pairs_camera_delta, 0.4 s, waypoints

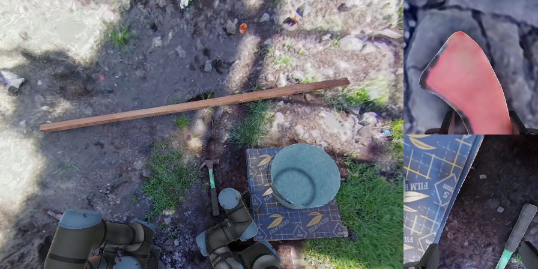R 168 310 1244, 23 27 94, -85 52 6, 88. L -509 558 1419, -4 50 87, -18 85 -50, 59. Camera 1563, -9 -37 -93

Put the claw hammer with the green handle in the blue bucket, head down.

R: position x=-75 y=+32 z=+98 rotation rx=+8.5 ry=-1.2 rz=+19.6 grip=-1 | L: position x=+0 y=+0 z=+0 grip=-40
